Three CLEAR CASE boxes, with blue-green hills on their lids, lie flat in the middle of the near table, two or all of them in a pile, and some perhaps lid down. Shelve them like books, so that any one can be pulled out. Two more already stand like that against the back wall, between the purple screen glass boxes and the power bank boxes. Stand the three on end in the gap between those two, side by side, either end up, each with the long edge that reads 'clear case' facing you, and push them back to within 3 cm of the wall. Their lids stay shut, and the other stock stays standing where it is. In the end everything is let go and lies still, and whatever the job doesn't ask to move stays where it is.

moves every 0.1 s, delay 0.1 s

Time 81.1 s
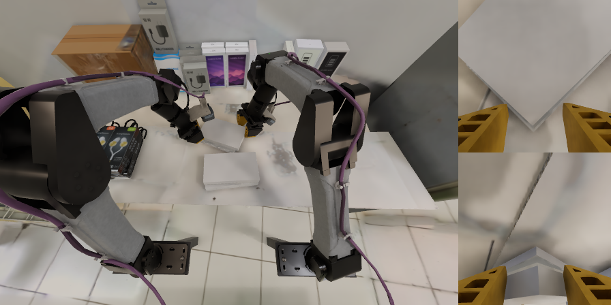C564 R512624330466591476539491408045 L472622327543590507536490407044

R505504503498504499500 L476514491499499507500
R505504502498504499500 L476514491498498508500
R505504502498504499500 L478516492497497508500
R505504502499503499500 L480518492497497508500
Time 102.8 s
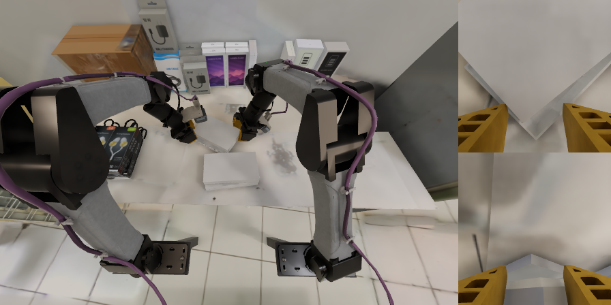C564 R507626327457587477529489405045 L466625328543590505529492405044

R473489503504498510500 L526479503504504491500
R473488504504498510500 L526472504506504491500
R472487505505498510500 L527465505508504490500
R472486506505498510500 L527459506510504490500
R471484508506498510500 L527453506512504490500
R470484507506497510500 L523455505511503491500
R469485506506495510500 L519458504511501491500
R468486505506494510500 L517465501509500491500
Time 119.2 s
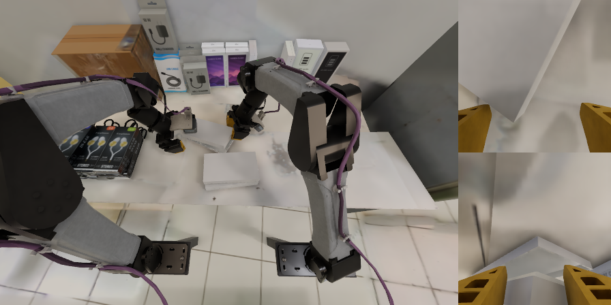C564 R500624328456586477528489405045 L458620321536593508509506401074

R492519500 L512501518507503494500
R492520500 L512501517506503494500
R492521500 L512500516506503494500
R492521500497500501500 L512502516505503494500
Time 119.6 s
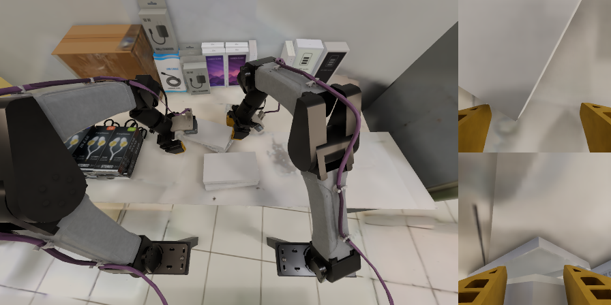C564 R500624328455586477528489405045 L458622321536593507509504401074

R492521500497500501500 L512502516506503494500
R492521500497500501500 L512502516506503494500
R492520500 L512501515506503494500
R492519500 L512501514505503494500
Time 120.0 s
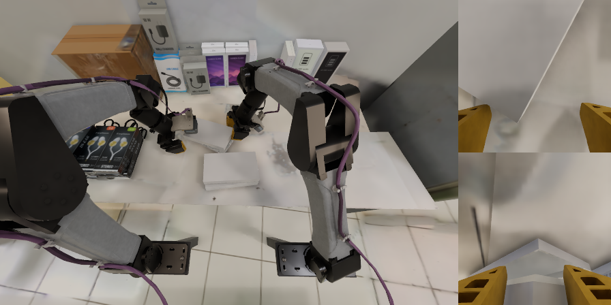C564 R500625328455586476528488405045 L458622321537593507509505400074

R492519500 L512501514505503494500
R492519500 L512501514505503494500
R492519500 L512501514505503494500
R492518500 L512501514505503494500
R492519500 L512501514506503494500
R492519500 L511500514505503494500
R492518500 L511500513505503494500
R492519500 L511500513505503494500
R492519500 L511500513506503494500
R492519500 L511500513506503494500
R492519500 L511500513506503494500
R500500500500500500500 L500500500500500500500
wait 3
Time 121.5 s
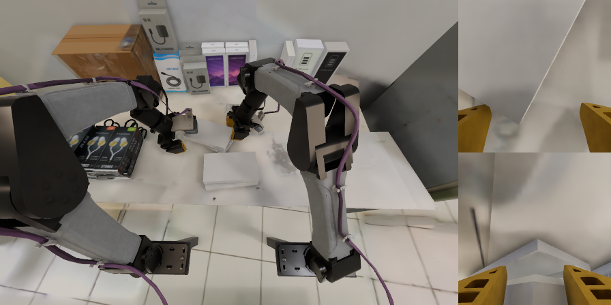C564 R500625328455586476528488405045 L458623321537593506509503400074

L501499504
L501499505
L502498506
L502498506503500499500
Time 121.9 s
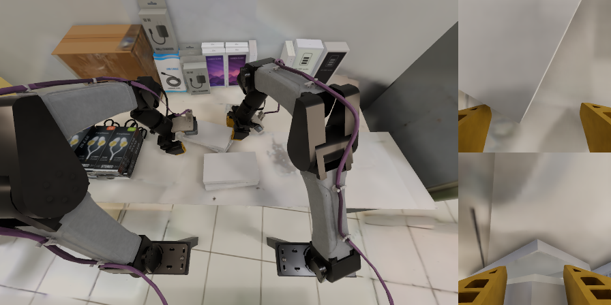C564 R500625328455586476528488405045 L458623320536593505509502400074

L502498506503500499500
R493502500500499502500 L511497516504496494489
R487504501501498504500 L520497525506492489489
R485503501501498505500 L523496526503487486482
R483502501501498506500 L525496525501484485487
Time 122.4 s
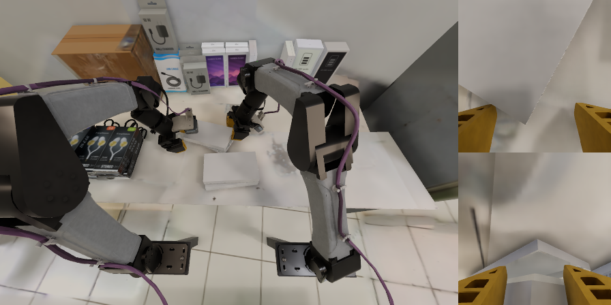C564 R500625328455586476528488405045 L458623323537592508518501402055

R480501501502498507500 L528494522500486484485
R476500501502498508500 L531493520500488483491
R475499501502498508500 L531487519503493483495
R475499501502497509500 L531482517506497484500
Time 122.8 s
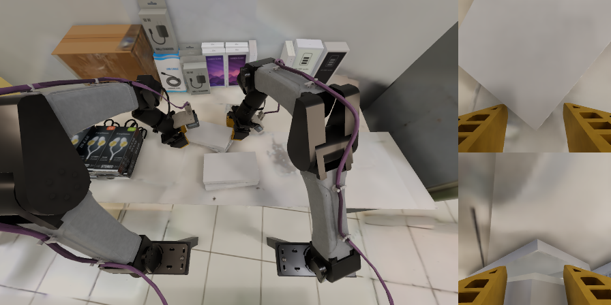C564 R500625328455586476529488405045 L459623324539592510531497405044

R475499502502497509500 L530470518512501485500
R475499502502498509500 L530458520516503486500
R475499502502498509500 L530453520518504486500
R475499502502498509500 L530447521520505486500
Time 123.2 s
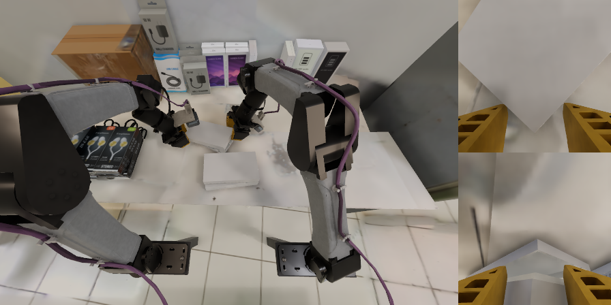C564 R500625328455586476529488405045 L459623324540591511534497406044

R475499502502498509500 L530448523522506486500
R475499502502498509500 L531453525522508486500
R475499502502498508500 L531460525522509486500
R475499502502498508500 L531465525521511486500
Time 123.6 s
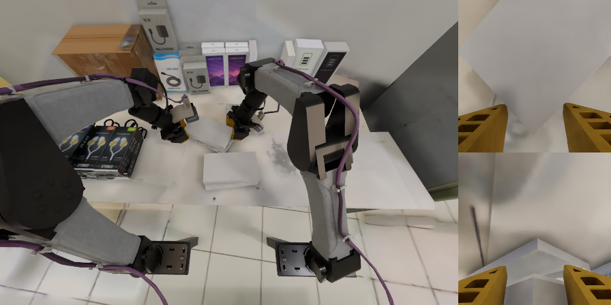C564 R500625328455586476529488405045 L460618328541589519533505406044

R476499502502498508500 L530472521517510487500
R475499501502498508500 L530480518513508487500
R477500501502498508500 L528494515507507487500
R478500501502498507500 L527504513504506487500
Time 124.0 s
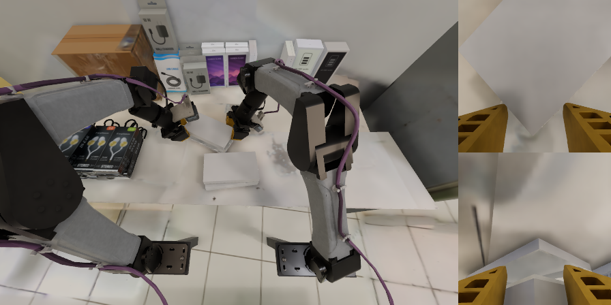C564 R500625328455586476529489405045 L460618329541589521530509405044

R478500501501498507500 L527507512503505487500
R479500500501498507500 L525508511502505488500
R480500500501498507500 L524505510502505488500
R480501501501498507500 L523504510502504489500
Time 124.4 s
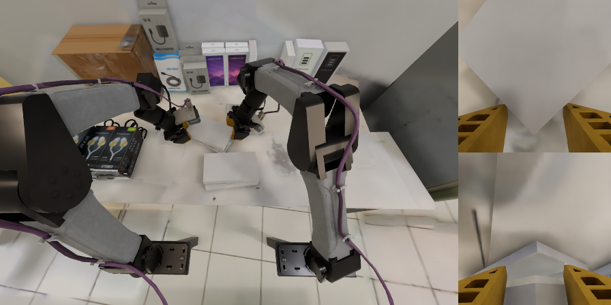C564 R500625328456587476528488405045 L460624329542589517530504405044

R480501501502498507500 L523503509502504489500
R484502501501498506500 L519503510503503490500
R487503501501498505500 L516504510503503492500
R487503501501498504500 L516504510503502492500
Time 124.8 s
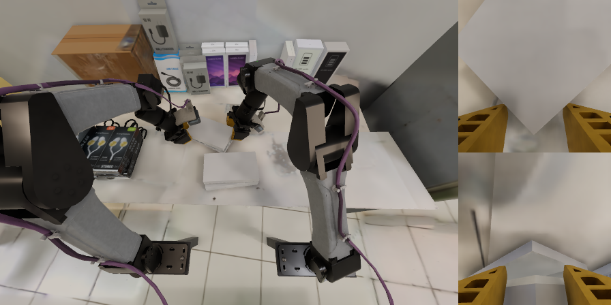C564 R500625328456587476528488405045 L460624329542589517530504405044

R488504501501498504500 L514501510503502493500
R490504501501498503500 L512499509503502494500
R491505501501499503500 L510497508504501495500
R491505501500499503500 L510496508504501495500
R491505501500499503500 L510497508504501495500
R491505501500499503500 L510497508504501495500
R491505501500499503500 L510497508504501495500
R491504501501499503500 L510497508504501495500
R491505501501499503500 L510497508504501495500
R491505501500499503500 L510497508504501495500
R491505501500498503500 L510497508504501495500
R491505501501499503500 L510497508504501495500
R491505501500499503500 L510497508504501495500
R491505501500499503500 L510497508504501495500
R491505501500499503500 L510497508504501495500
R491505501500499503500 L510497508504501495500
R491504501500499503500 L510497508504501495500
R490512502500499503500 L510497507503501495500
R490519504500498503500 L510497506502501495500
R490523504 L510500505502501495500
R490526504499499502500 L510502504501501495500
R490529502498499502500 L510504504500501496500
R490530501497499501500 L510505504500501496500
